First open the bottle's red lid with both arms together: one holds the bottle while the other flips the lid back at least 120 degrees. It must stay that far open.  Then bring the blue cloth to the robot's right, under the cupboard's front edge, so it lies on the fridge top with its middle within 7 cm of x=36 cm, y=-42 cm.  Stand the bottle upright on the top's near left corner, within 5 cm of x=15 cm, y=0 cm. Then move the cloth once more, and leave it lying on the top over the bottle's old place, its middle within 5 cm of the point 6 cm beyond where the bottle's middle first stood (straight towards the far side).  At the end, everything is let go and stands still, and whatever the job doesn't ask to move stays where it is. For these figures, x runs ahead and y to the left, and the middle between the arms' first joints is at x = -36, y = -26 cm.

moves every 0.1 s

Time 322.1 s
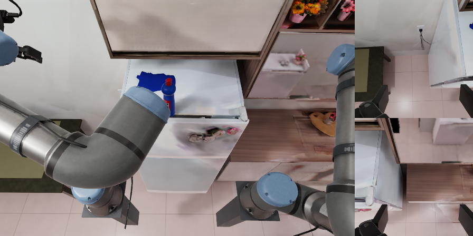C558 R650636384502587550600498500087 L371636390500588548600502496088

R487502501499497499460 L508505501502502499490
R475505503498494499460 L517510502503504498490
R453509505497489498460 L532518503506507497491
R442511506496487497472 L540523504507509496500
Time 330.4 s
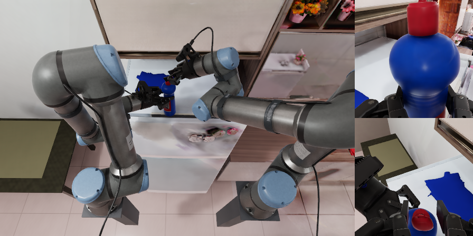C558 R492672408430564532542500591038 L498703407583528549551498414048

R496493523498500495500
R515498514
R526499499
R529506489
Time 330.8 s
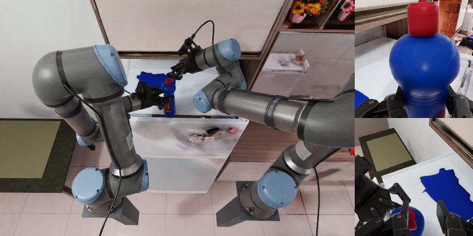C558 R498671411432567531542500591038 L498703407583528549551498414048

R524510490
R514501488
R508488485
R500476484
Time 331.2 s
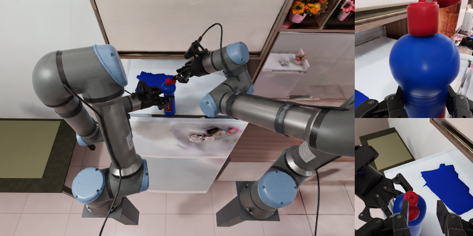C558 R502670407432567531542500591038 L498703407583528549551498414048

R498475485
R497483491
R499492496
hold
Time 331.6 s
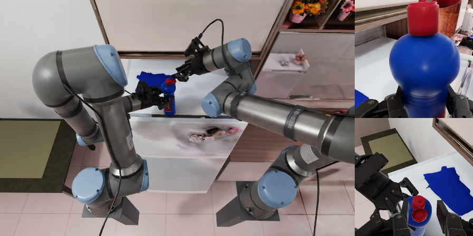C558 R502665404432567531542500591038 L498703407583528549551498414048

hold
R499496512500504499522 L490492502500499500490
R499491523500508499522 L481484504
R495509537499515499521 L460483508501493500490
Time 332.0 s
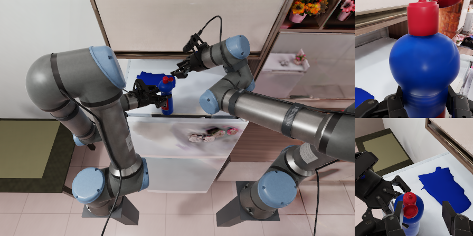C558 R502663409435567536548500588056 L494699408582528550553498415048

R492530541499518500508 L447490511502488500490
R488550543499520500500 L437497513502484500490
R488553540499519499500 L438497513503485500490
R487557537499518499500 L451497510502489500490
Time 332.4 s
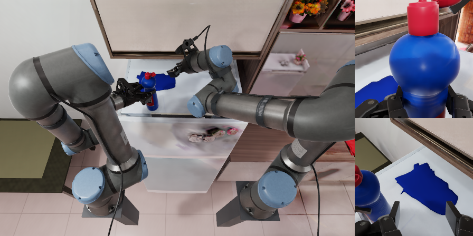C558 R498679425446568550568501573060 L472698413571527565567500426048

R485557536499518499500 L464498508501492500490
R484558534500518499500 L484499504500496499490
R483559533499518499500 L493499502
R483560531499517499500
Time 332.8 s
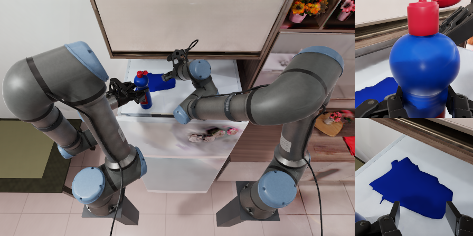C558 R493701437460569560583500556060 L466698415568526569571500430048

R483561531499517500500
R484559530500516500500
R484557529500516500500
R488544522500512499500
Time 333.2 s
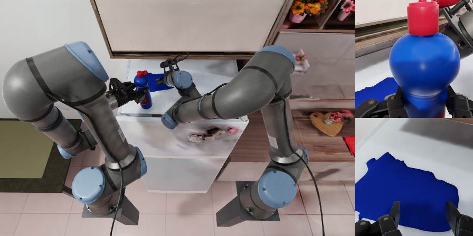C558 R488721448473569567593500538060 L466698415568526569571500430048

R491532515499509499500
R496516507499504499500
R497507503
hold
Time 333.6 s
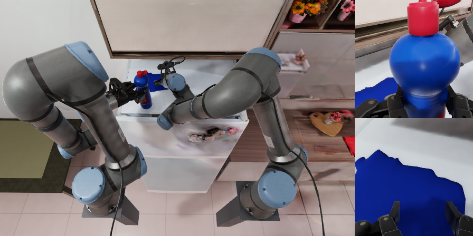C558 R486727451477570568595500532060 L466698415568526569571500430048

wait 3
R495510502
R491518504
R489523505
R492522504
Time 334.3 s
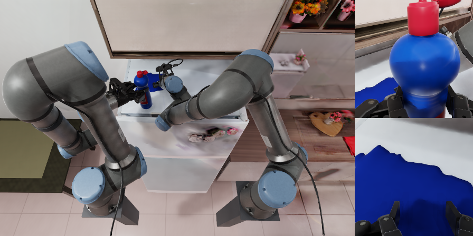C558 R483733453477570568595500532060 L466697415568526569571500430048

R496518502
R498513500
R500506499
R500504499
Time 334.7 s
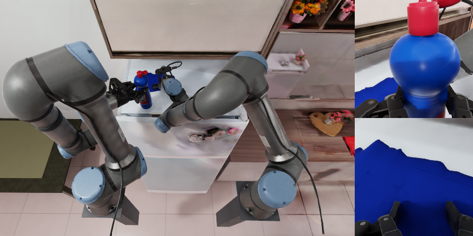C558 R482737453477570568595500532060 L466697415568526569571500430048

R500503499
R500503499
R501502499
R501502499
R501502499
R501502499
R510502500500500500500
R520502501501501500500
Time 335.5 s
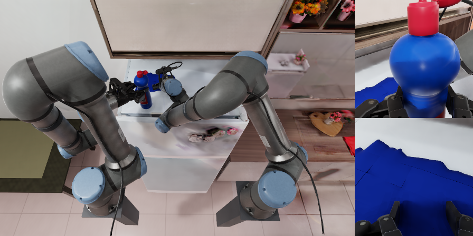C558 R484737453477569568595500532060 L466697415568526569571500430048

R537502504501503500500
R547503505501504500500
R558503506501505500500
R560502505502505500500
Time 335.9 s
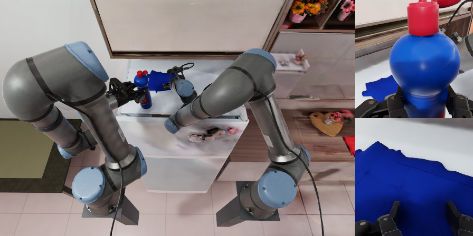C558 R500737455479567571596500528060 L466697415568526569571500430048

R563502506502506500500
R563502506502506500500
R564502506501506500500
R563502506501506500500
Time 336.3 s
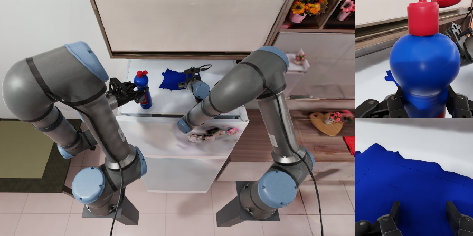C558 R523737456485565574598500520060 L466697415568526569571500430048

R563502506501506500500
R562502506502506500500
R562502506502506500500
R562502506502506500500
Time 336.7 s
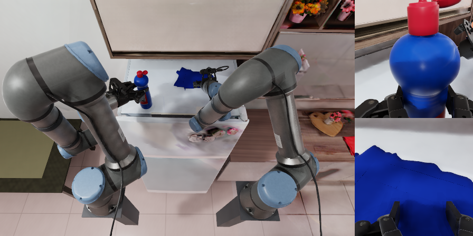C558 R545737458490563577599500513060 L466697415568526569571500430048

R555503505501505500500
R549503504501504500500
R535502502501503500500
R528502501
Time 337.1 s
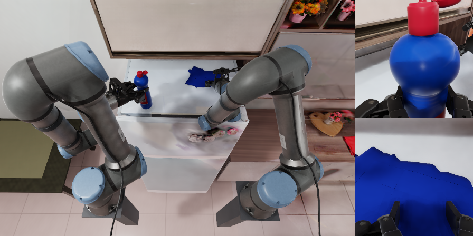C558 R561737460494561579600500508060 L466697415568526569571500430048

R514502500
R507502500
R501502499
R501502499
R501502499
R500502499
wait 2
R501494496
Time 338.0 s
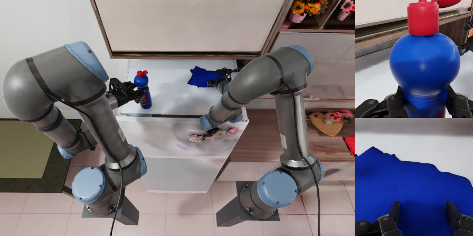C558 R564737460494561579600500508060 L466697415568526569571500430048

R501486492
R493478490
R483475491
R480480493
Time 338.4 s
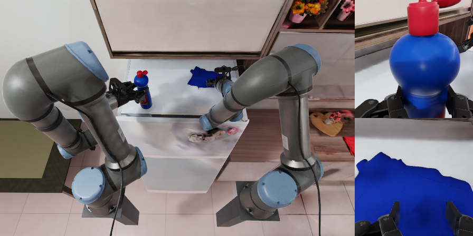C558 R560730456494562578600500508060 L466697415568526569571500430048

R483486495
R491493498 L491501504
R495496500 L481501508
R499498501 L468502515501498501490
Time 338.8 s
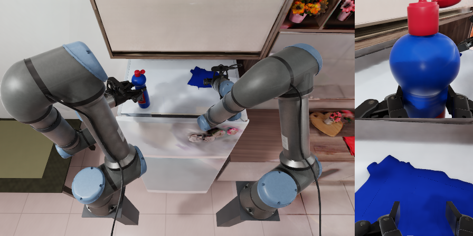C558 R557728456494562578600500508060 L462698417568526569572500430048

R500498501 L462502517
L466506516500497500490
L474508511
L488511506
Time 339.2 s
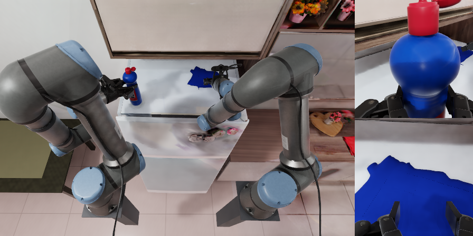C558 R557728456494562578600500508060 L451700422565526571574500432048

L495511502
L501507500
L501503500
hold
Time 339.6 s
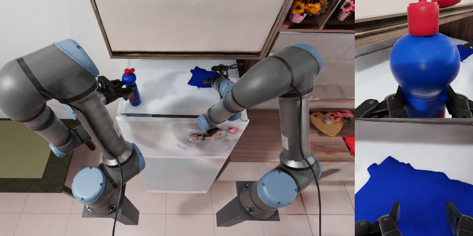C558 R557728456494562579600500508060 L450702423565526571574500432048

hold
R500508505500501500500 L501500500500500500539
R499516510 L500500499500500500539
R500523511 L497499496500500500540
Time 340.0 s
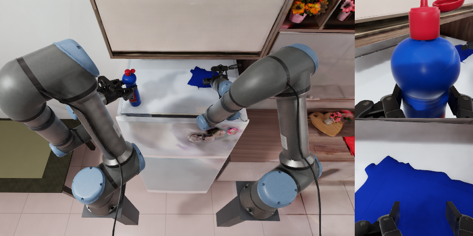C558 R557731458495561579600500507060 L450702423565526571574500432062

R500523508 L494499493500500500532
R501518504 L488496487500496500520
R500514501 L484494482500493500508
R500508500 L479491477500490500500
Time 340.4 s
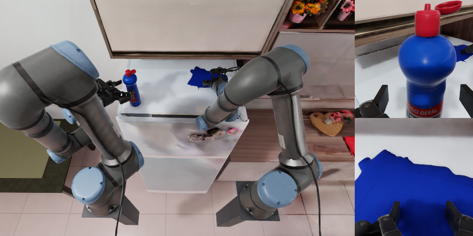C558 R557736460495561579600500507060 L445701418562526574577500436087

R500505500 L478490475500490500500
R500502500 L480492478500490500500
R500502499 L483493481500492500500
R500502499 L490497490500496500500
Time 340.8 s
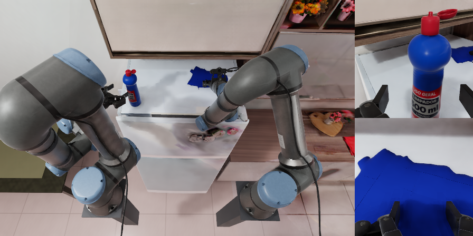C558 R557737460495561579600500507060 L438698410553526581584500445087

R500502499 L496498495
R500502499
hold
hold
R492501492
